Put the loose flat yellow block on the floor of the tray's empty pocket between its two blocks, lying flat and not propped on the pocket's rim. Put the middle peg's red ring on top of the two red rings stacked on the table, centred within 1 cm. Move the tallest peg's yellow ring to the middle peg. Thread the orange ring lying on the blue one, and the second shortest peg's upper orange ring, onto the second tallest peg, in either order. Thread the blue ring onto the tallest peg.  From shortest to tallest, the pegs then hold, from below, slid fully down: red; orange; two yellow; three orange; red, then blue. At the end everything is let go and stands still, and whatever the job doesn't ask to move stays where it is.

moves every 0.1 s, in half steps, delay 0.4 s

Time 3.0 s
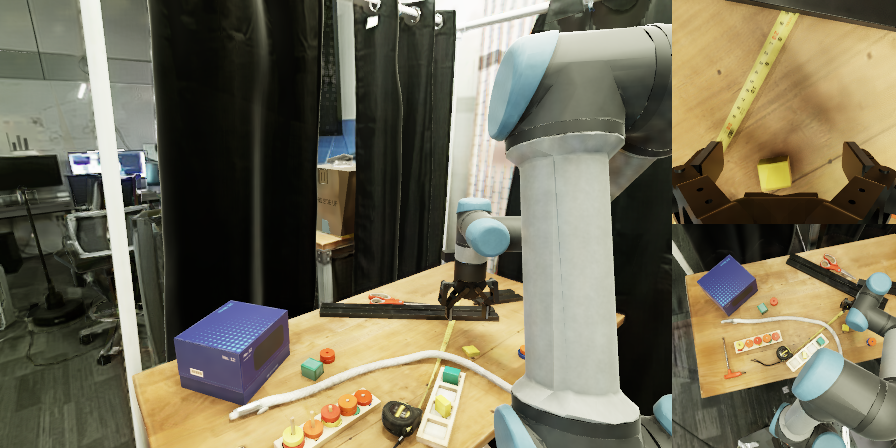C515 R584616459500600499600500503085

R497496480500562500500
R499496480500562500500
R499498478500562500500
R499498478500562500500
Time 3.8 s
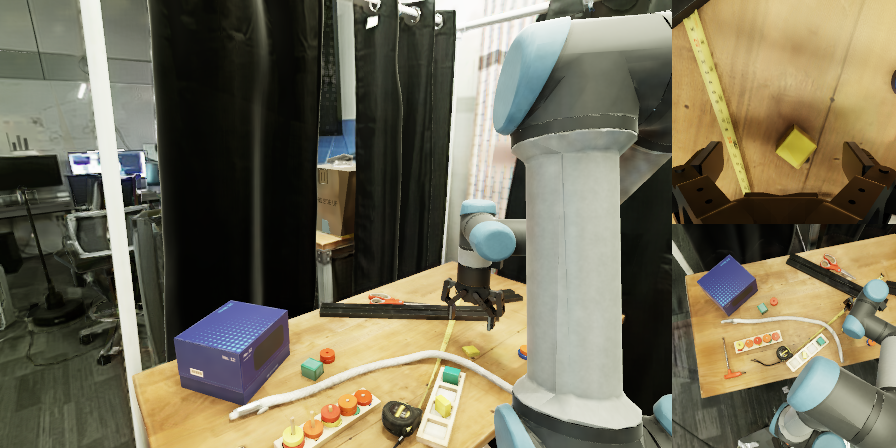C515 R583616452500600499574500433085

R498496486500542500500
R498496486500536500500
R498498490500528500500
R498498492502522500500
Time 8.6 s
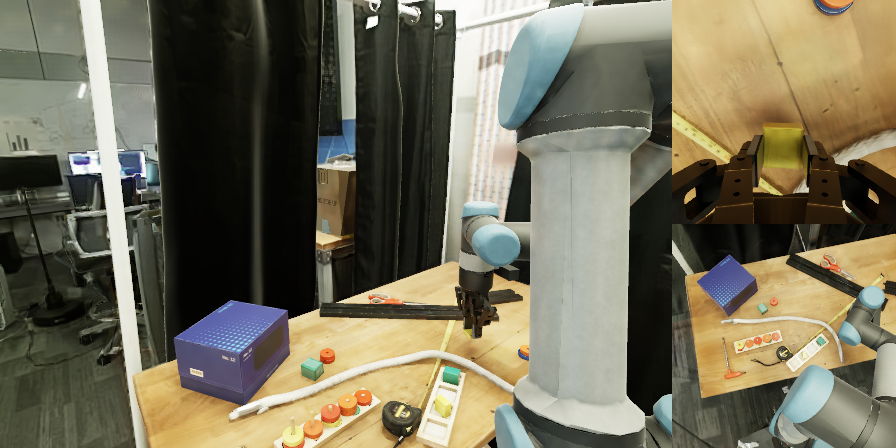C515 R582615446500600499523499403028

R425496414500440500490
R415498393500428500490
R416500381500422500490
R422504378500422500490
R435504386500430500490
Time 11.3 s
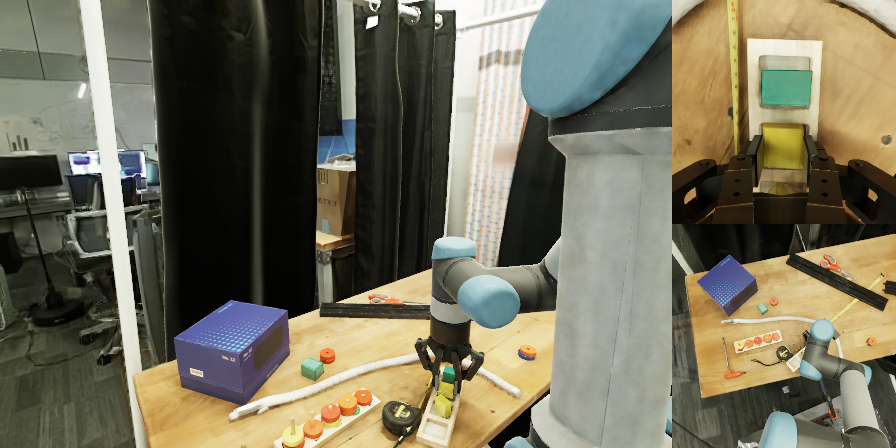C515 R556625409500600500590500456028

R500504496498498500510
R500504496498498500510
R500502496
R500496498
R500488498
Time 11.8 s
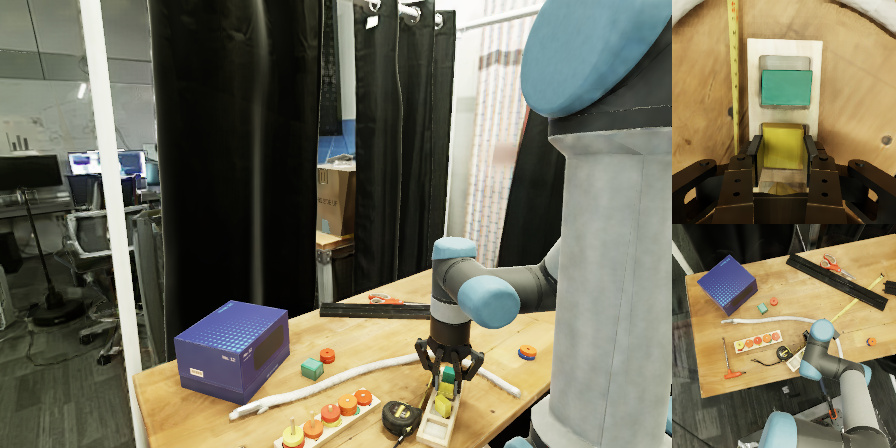C515 R556625409500600501590500456031

R500462500
R500440502
R498452504
R498478504
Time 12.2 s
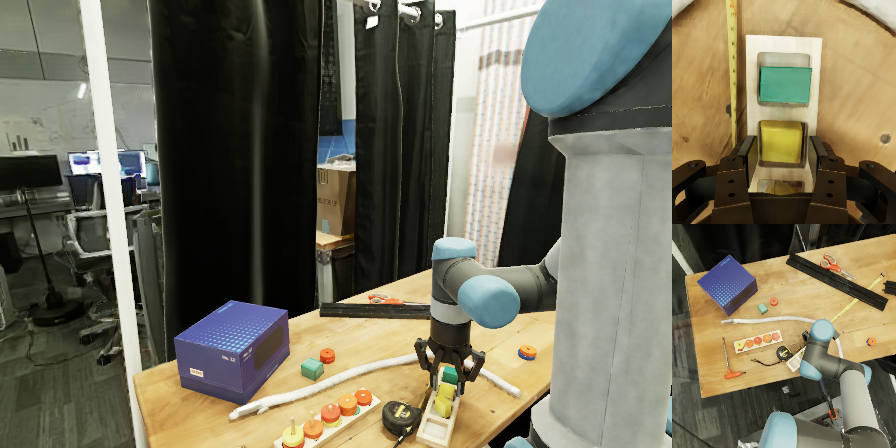C515 R556625408500600499590500457038

R500498504
R500498504
R500498504
hold
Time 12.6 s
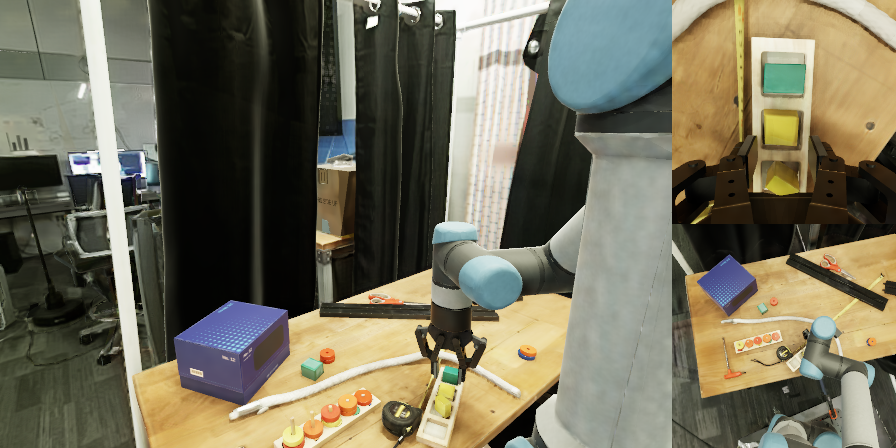C515 R556617408500600499590500457038

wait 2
R496498502500502500500
R482496501500506500500
R462494503500510500500
R438492500500514500500
R420492498500518500500
R404490491500520500500
R394490485500522500500
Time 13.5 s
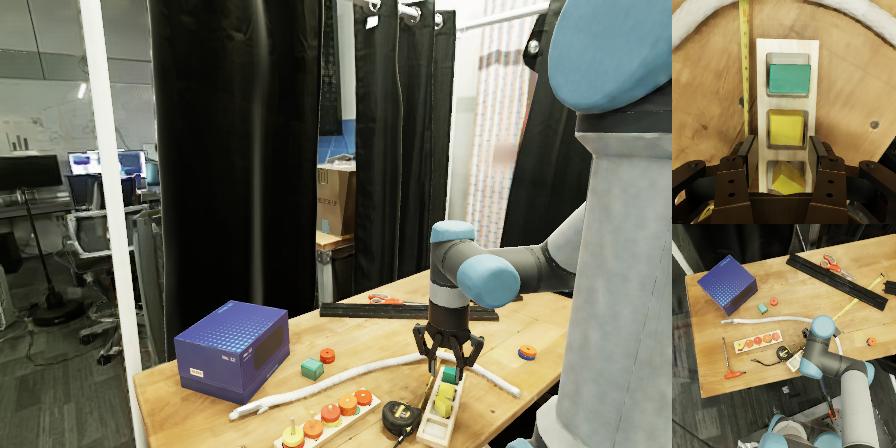C515 R554616408500600500589500455038

R385490478500524500500
R381492470498526500500
R379492462498526500500
R383492454498524500500
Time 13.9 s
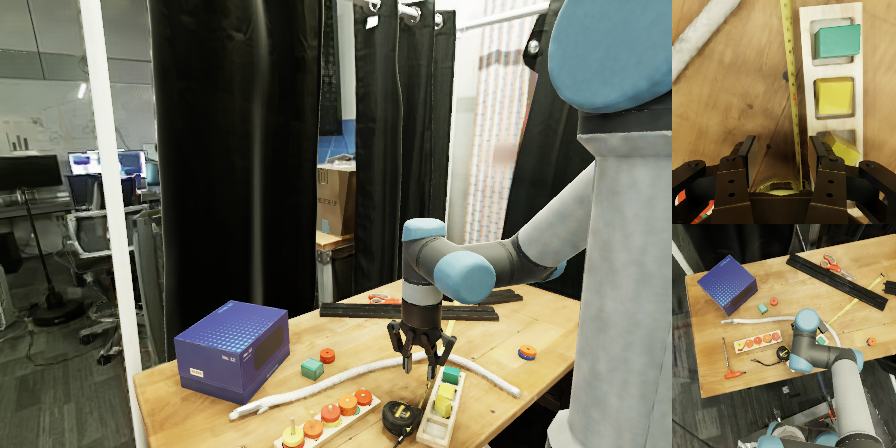C515 R539615408500600500583500445038

R391494451500524500500
R403496451500520498500
R419496454500518498500
R439498462500512498500
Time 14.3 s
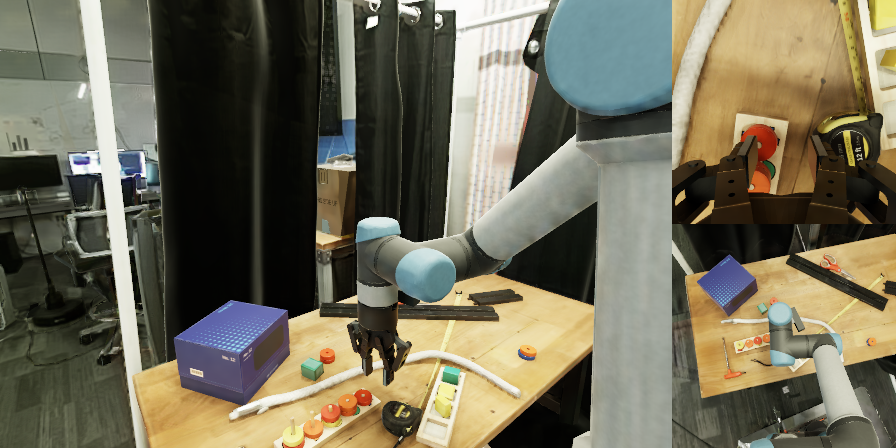C515 R518613403500600500573500432038

R465500475500508500500
R484502488
R496502496
hold
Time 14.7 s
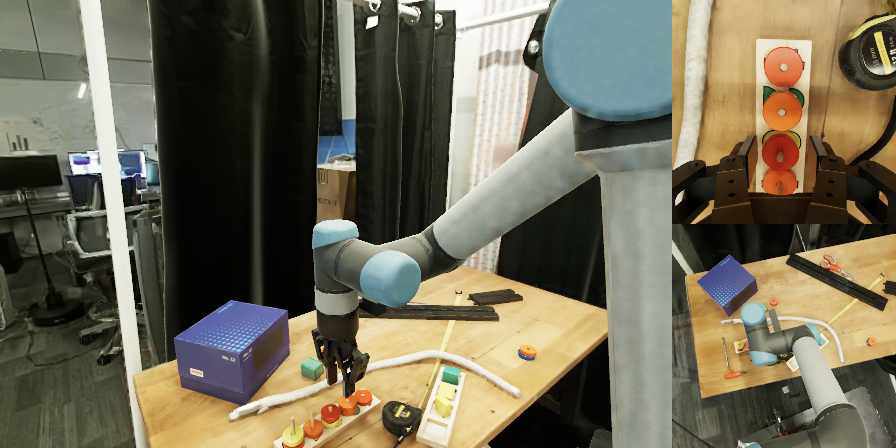C515 R501611394500600500564500423038

hold
hold
R500512500498500500511
R498524500498500500511
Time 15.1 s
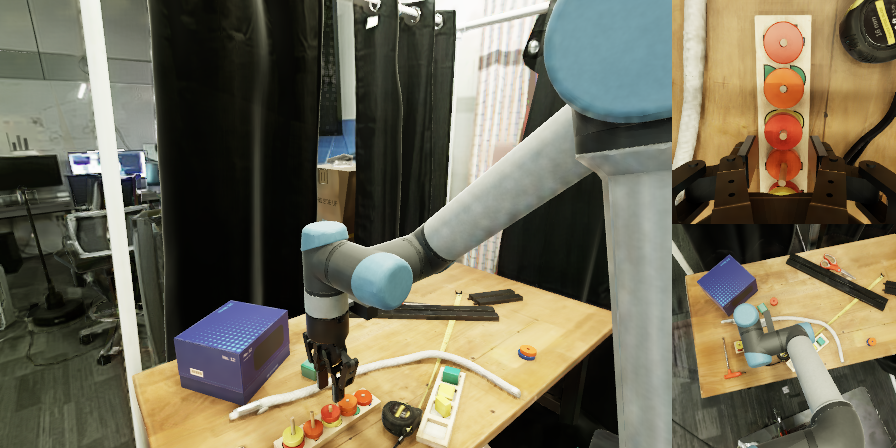C515 R497611392500600500562500422038

R498534500500500500511
R500530498
R502530498
R502528496
R502528496
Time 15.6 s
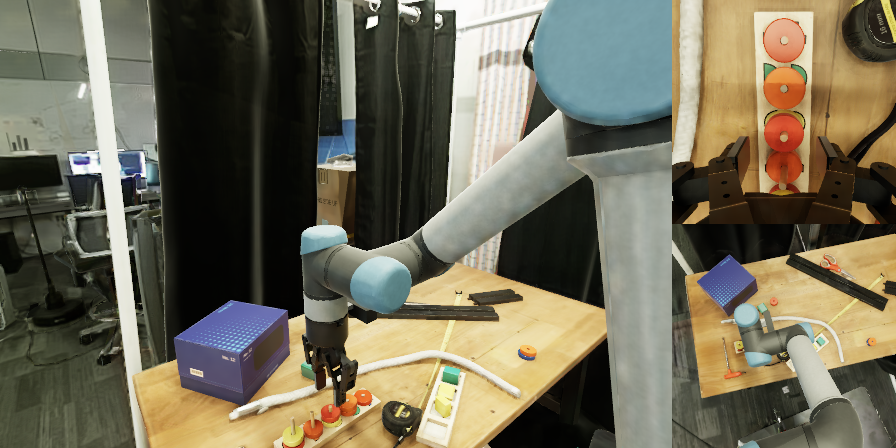C515 R497614392500600500562500422049

R502526496
R502520498
R502516498
R504512496
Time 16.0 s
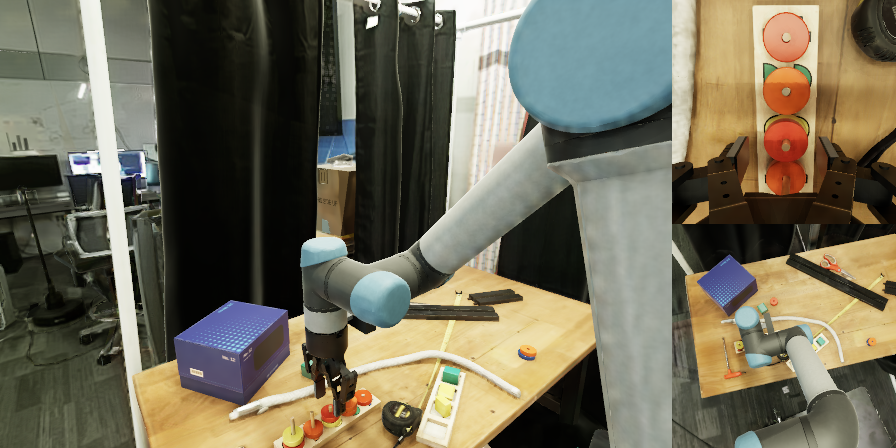C515 R497619392500600500562500422049

R504510496
R504506496
R502502498498500500496
hold
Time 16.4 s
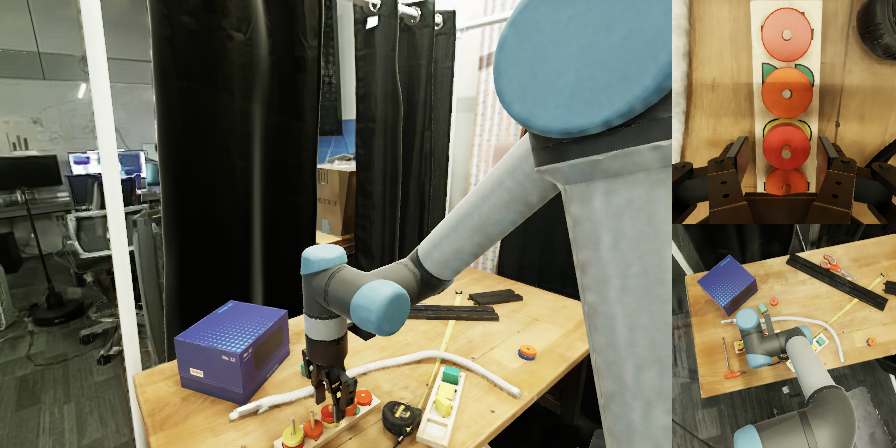C515 R497622393500600500562500422049

R502500498500500500493
hold
R502500500500500500460
R500500500500500500460
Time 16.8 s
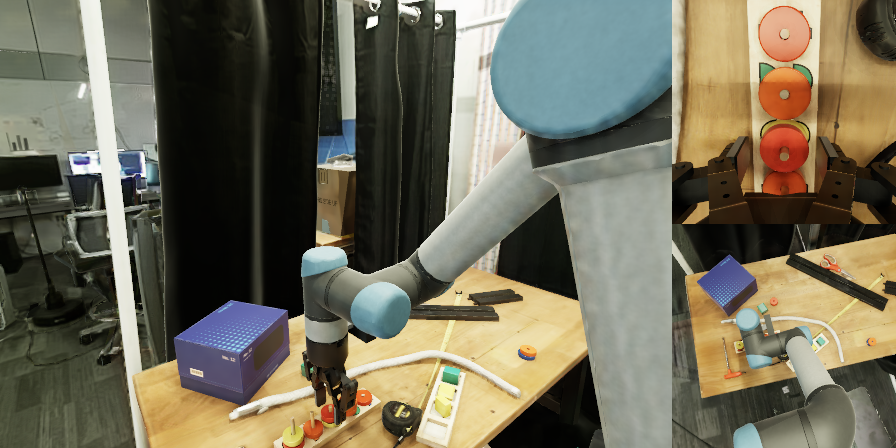C515 R497622392500600500562500422047

R500498500500500500460
R500498502500500500467
R500500500500500500467
R498500502500500500467
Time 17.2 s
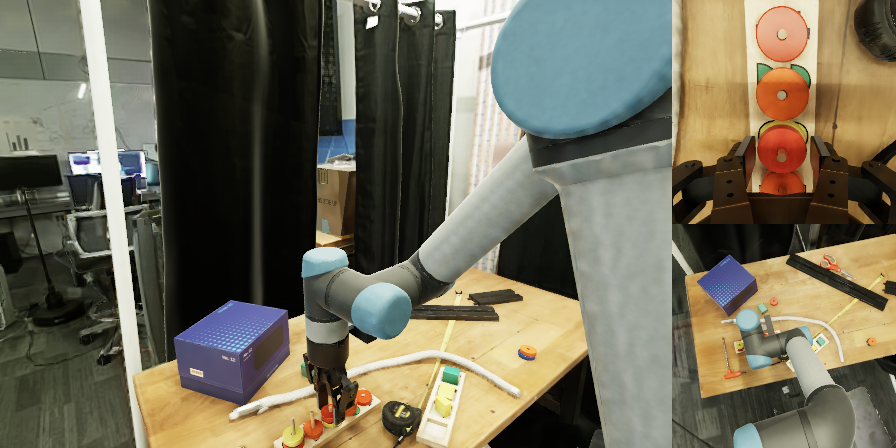C515 R497623392500600500562500422037

hold
hold
hold
hold
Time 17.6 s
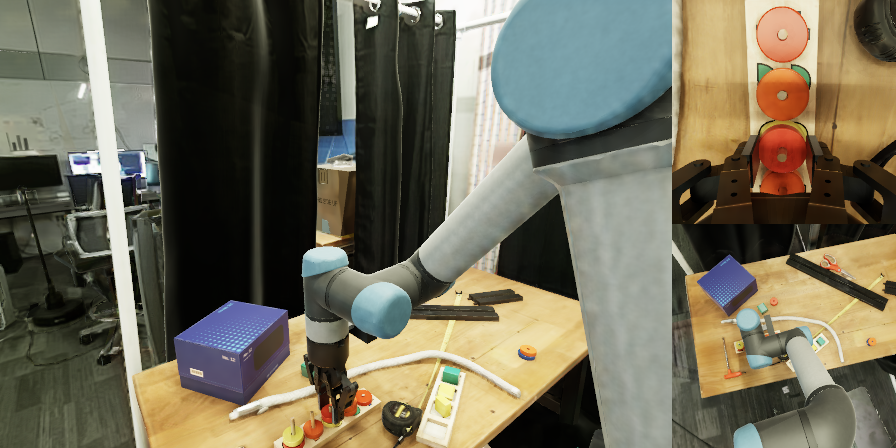C515 R497622392500600500562500422033

R500494502
R498488502
R498480502
R498478502
R498474502
R498474502
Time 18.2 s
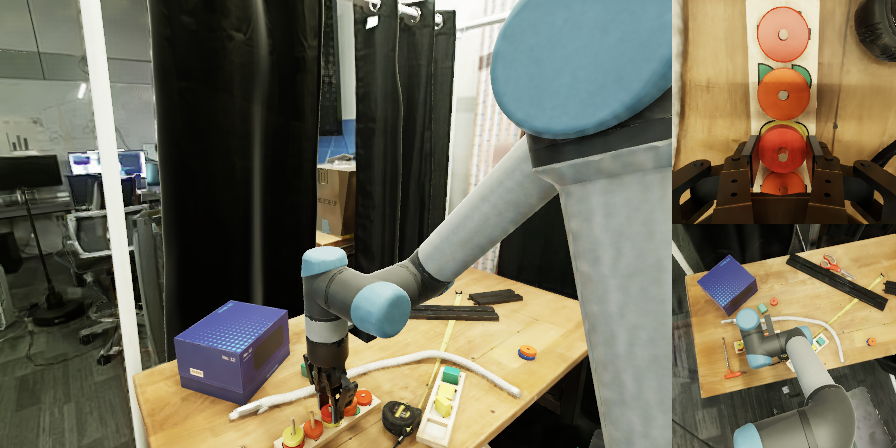C515 R497622392500600500562500422033

R500476502
R500480500
R500488500
R498492502
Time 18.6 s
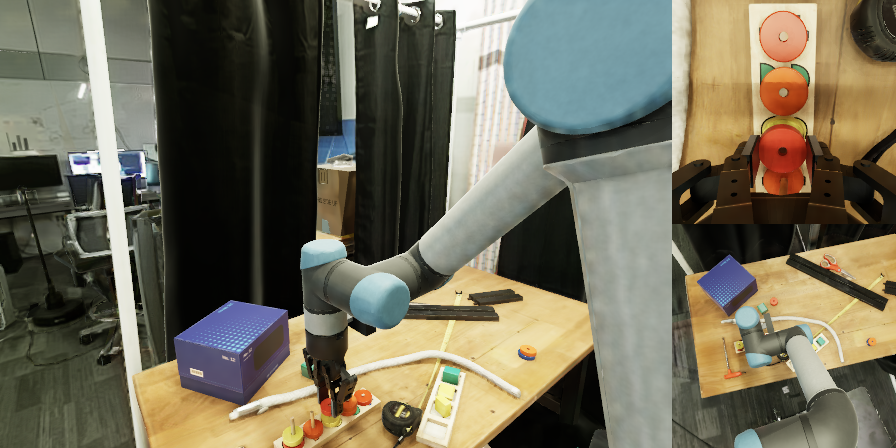C515 R497619392500600499562499422033

R498496502
R498496502
hold
hold
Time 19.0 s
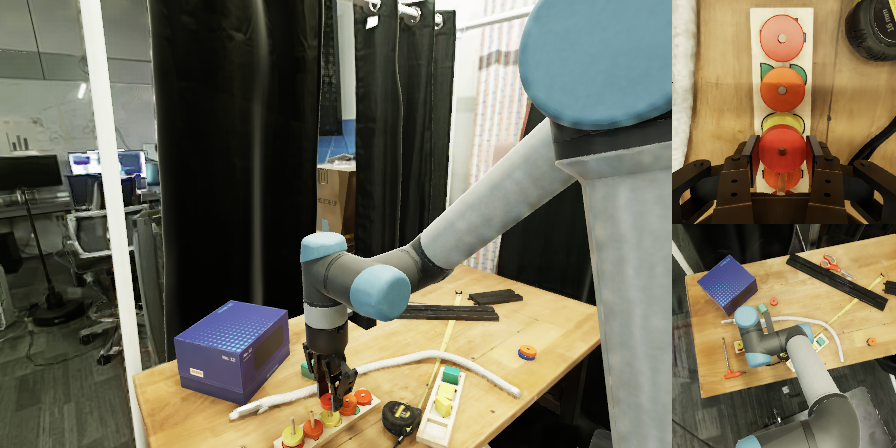C515 R497616392500600499562499422033

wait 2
R493498522
R480496575
R468496645
R466500697
R476508711
R490514690
R500514630
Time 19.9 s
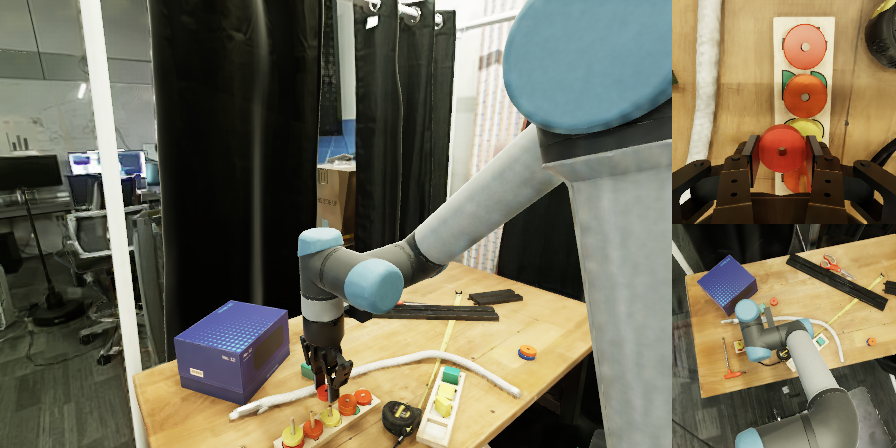C515 R494615401500600500562500422033

R504510560
R504506514
R502506500
R502504500
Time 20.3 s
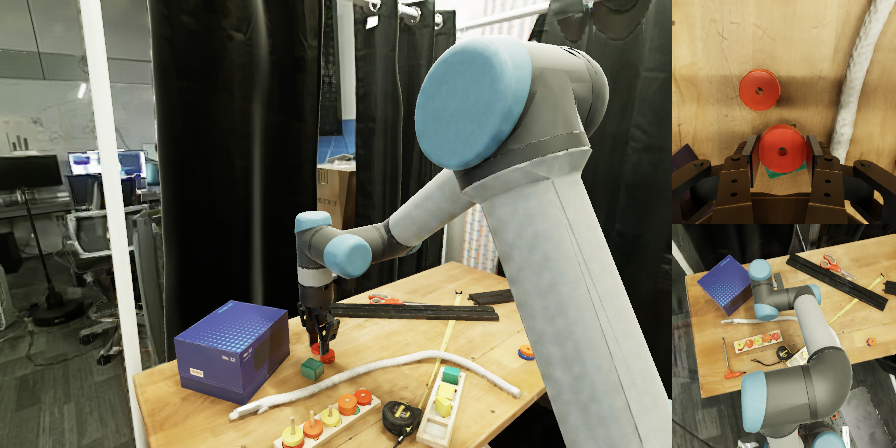C515 R490615436500600500562500422033

hold
hold
hold
R508506504
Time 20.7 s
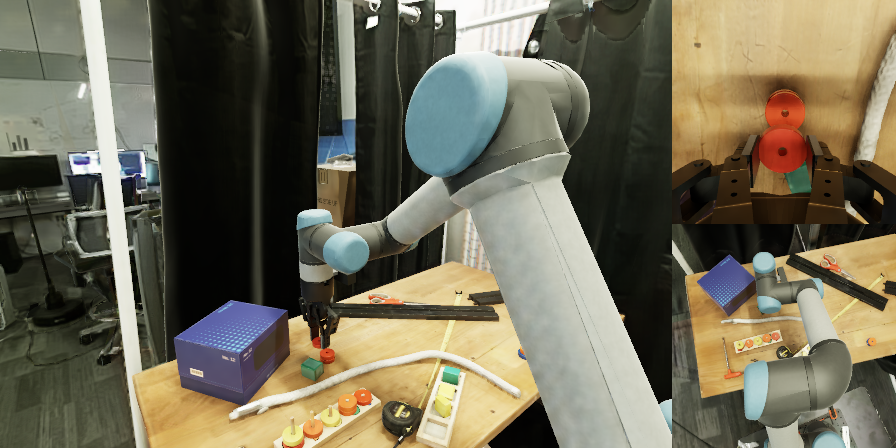C515 R490616440500600500562500422033

R514510508
R518512513
R516512510
R514512508
R510514504
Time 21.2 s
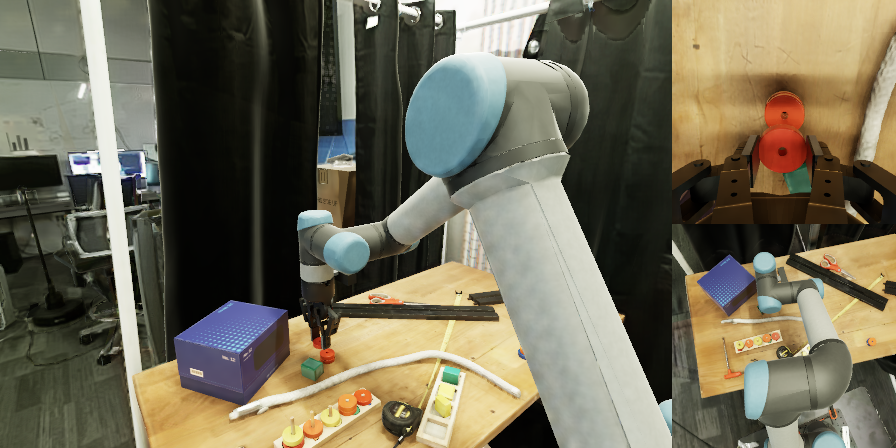C515 R491617441500600500562500422033

R506514502
R502516500
R502518498
R502522498
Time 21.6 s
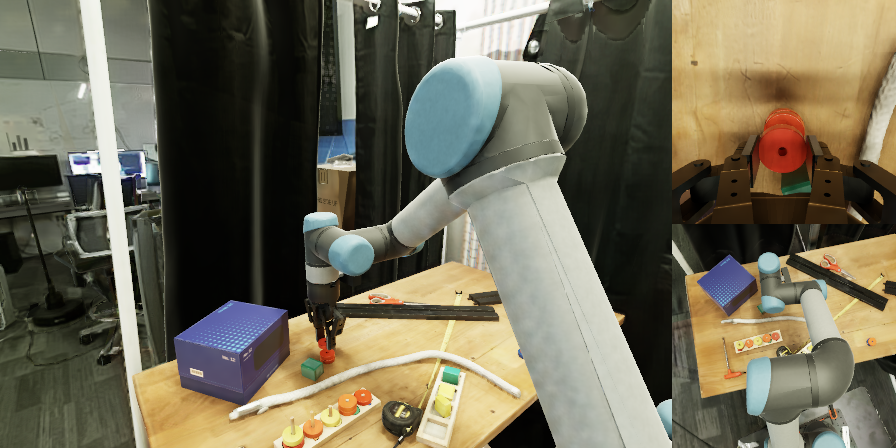C515 R494618443500600500562500422033

R502518498
R500512498
R500506498
R500506498
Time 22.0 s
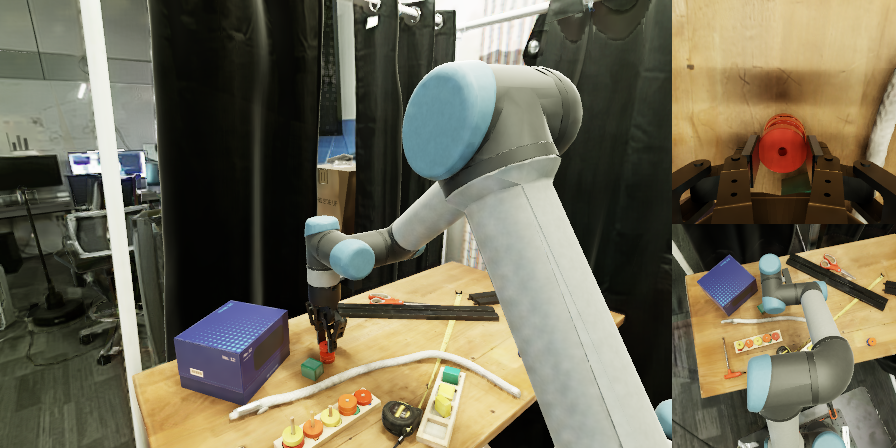C515 R494621443500600500562500422033

R500504498
hold
R500502498500500500514
R500500498500500500511
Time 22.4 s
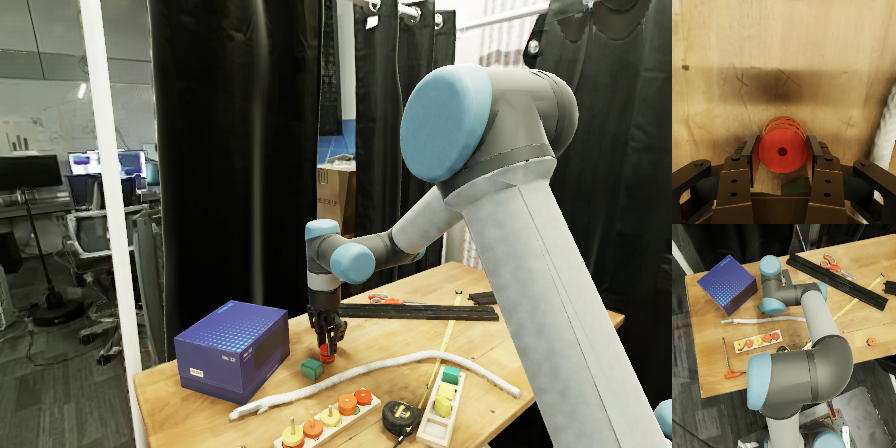C515 R494623443500600500562500422033

R500500498500500500511
R500500498500500500506
R500492500
R500484500
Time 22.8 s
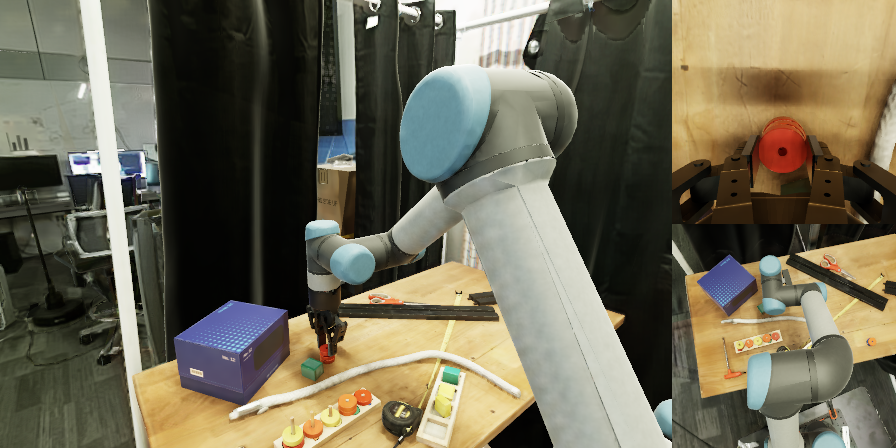C515 R494623443500600500562500422036

R500460500500500500505
R498442500500500500505
R498452502
R498476504
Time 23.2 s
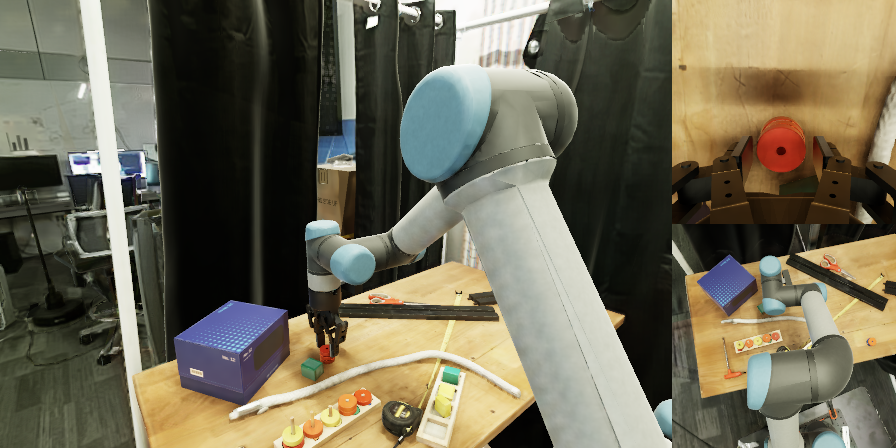C515 R494623443500600500562500422044

R498494504
R498494502
R498494502
R498494502
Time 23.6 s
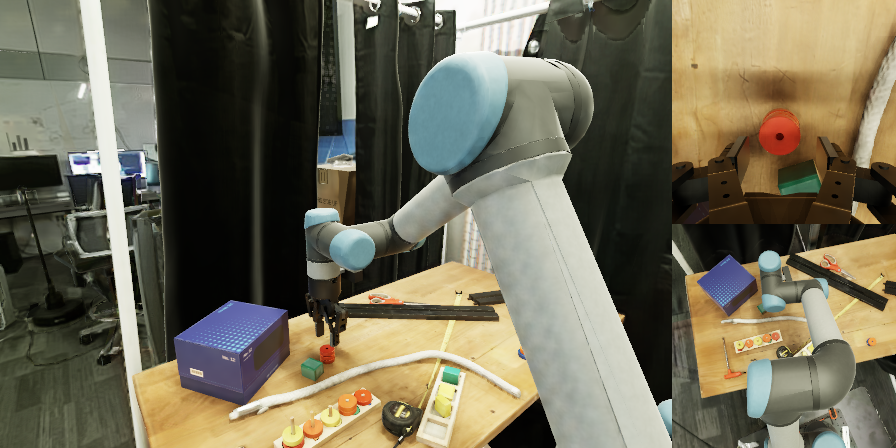C515 R494616443500600499562499422049

R498496502
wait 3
R483494463
R448486368
R419478255
R442484306
R460488287
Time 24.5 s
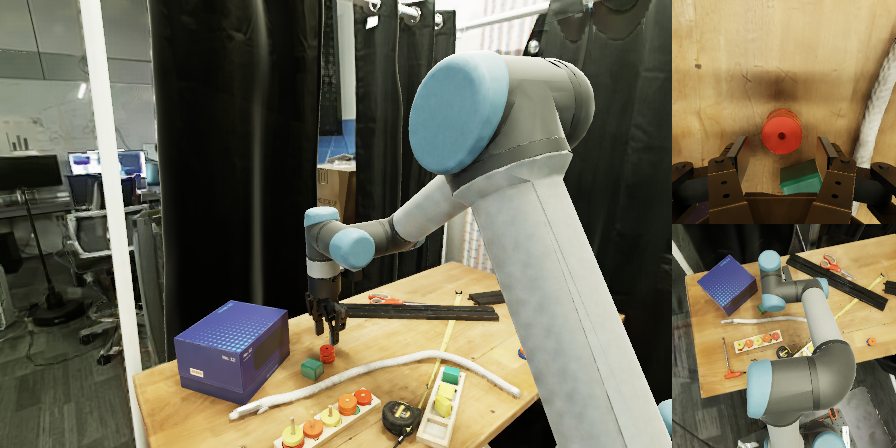C515 R494615442500600499562500422049

R481492283
R487492277
R500500500500500500500
R500500500500500500500
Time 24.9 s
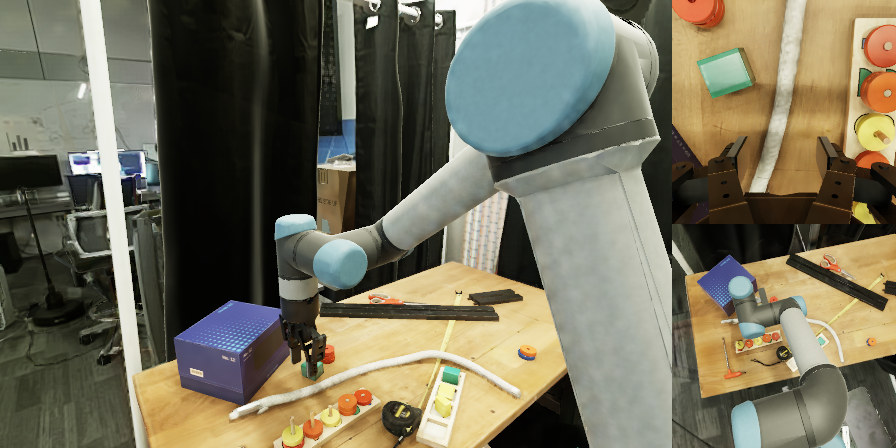C515 R483612409500600500562500422049

R512510628
R507508474
hold
hold
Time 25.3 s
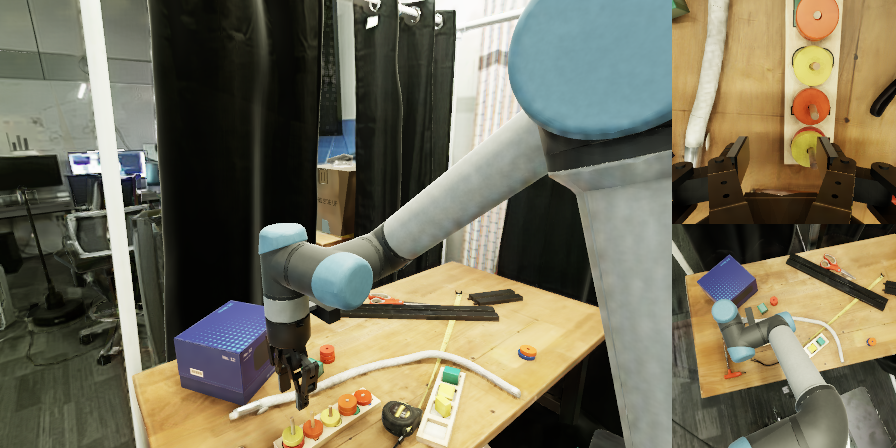C515 R481611398500600500563500422049

hold
R496502448
R491498350
R494496312
R500496376
R501500462
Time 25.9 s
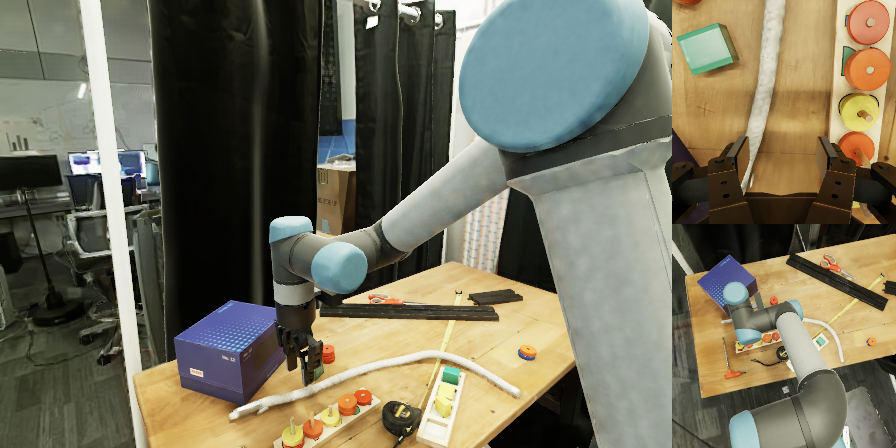C515 R482611404500600499563499422049

hold
hold
hold
R500514500
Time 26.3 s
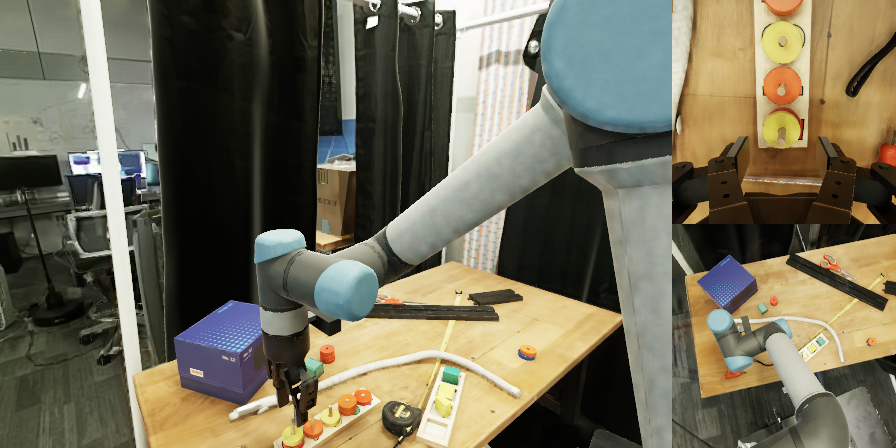C515 R481611379500600499563499422049

R500526500
R500534500
R500534500
R500534500
R502536498
R502536498
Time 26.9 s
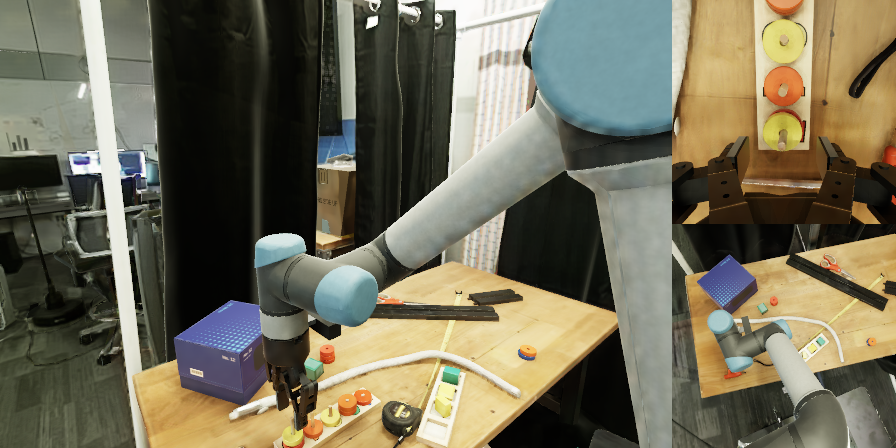C515 R481613380500600499563500422049

R502526498
R502518498
R502514498
R502512498
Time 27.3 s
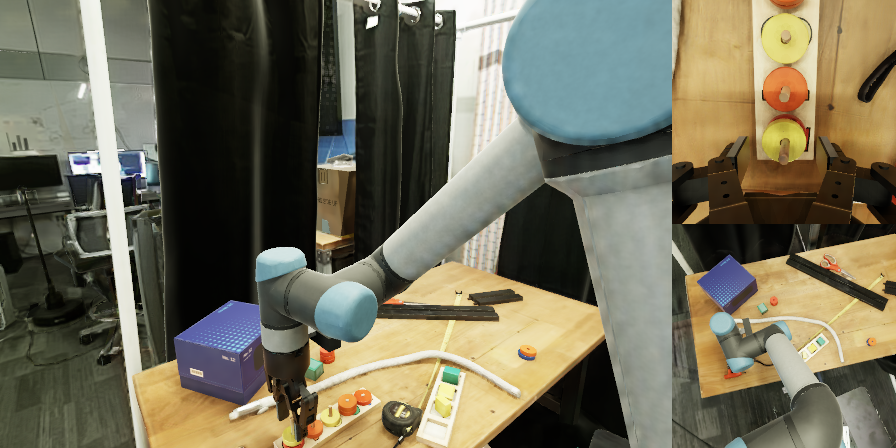C515 R481619380500600500563500422049

R502506498
R502502498
R502502498
R502502498500500500493
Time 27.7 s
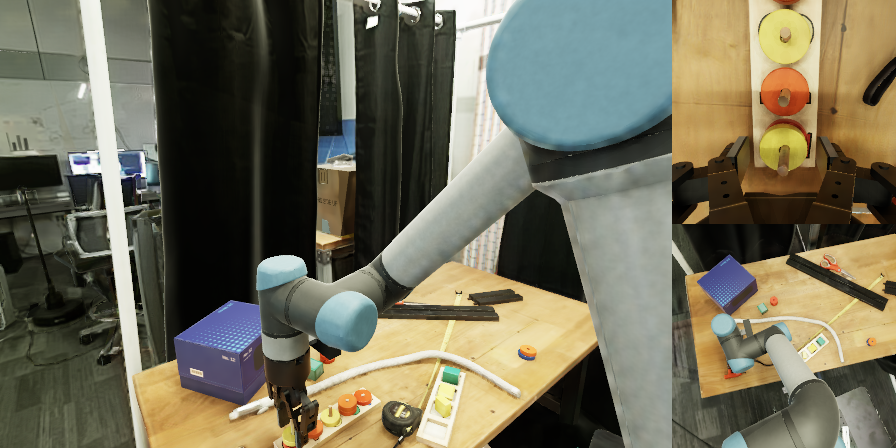C515 R481622380500600500563500422049

R502502498500500500493
R502500498500500500460
R500500500500500500460
R500500500500500500460
R500500500500500500467
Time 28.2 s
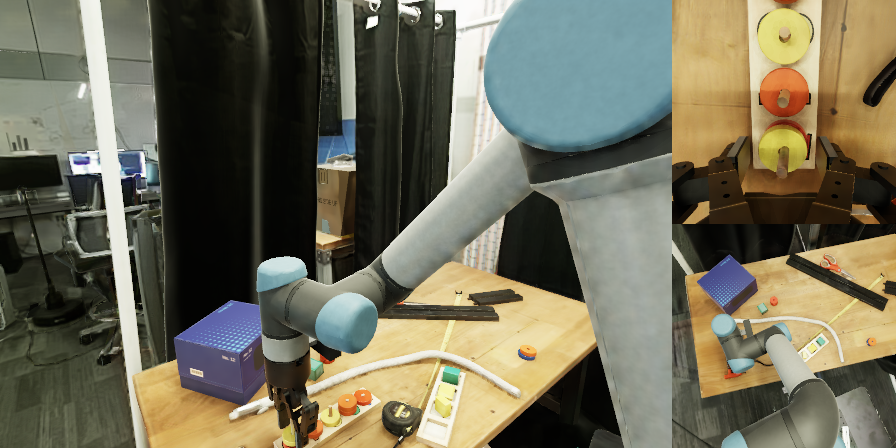C515 R481622380500600499563500422045

R500500500500500500467
R500500500500500500467
hold
hold
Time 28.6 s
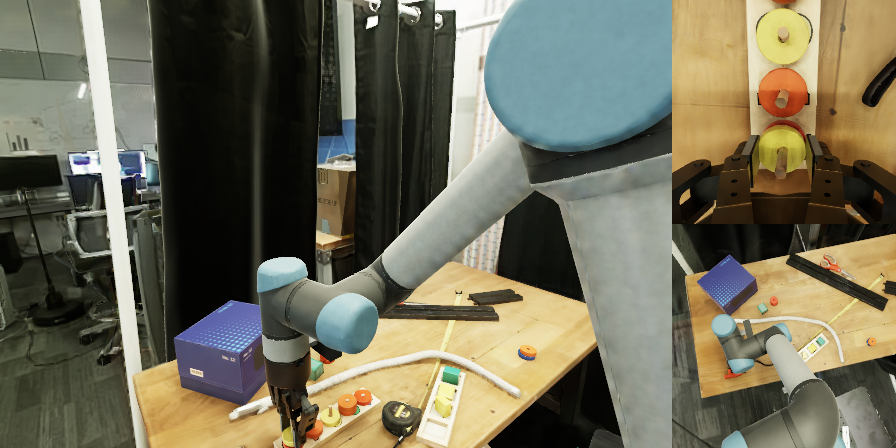C515 R481622380500600499563500422033

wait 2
R498494502
R498488502
R498476502
R498468502
R498462502
R498462502
R498462502
R496462504
